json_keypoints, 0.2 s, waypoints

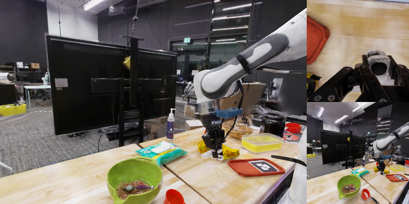R 275 55 110, -33 0 -94, -4 100 1, 33. Camera -16 611 419, 79 -59 -18, -59 -81 3
{"arm": {"points": [313.9, 55.8, 223.0, 275.7, 28.7, 109.4, 273.6, 81.7, 109.9]}}

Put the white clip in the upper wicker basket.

{"arm": {"points": [312.3, 52.7, 231.4, 271.3, 41.5, 118.7, 270.7, 61.5, 118.7]}}
